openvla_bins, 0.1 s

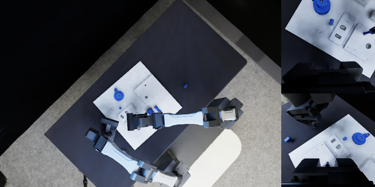R -7 157 1373, -56 11 82, -7 -99 8, 10. L -185 245 1386, 12 -24 96, 96 29 -4, 26. Camera 1428, 0 -8 -100

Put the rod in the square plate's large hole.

128 127 130 128 127 128 9 128 128 128 128 128 128 90
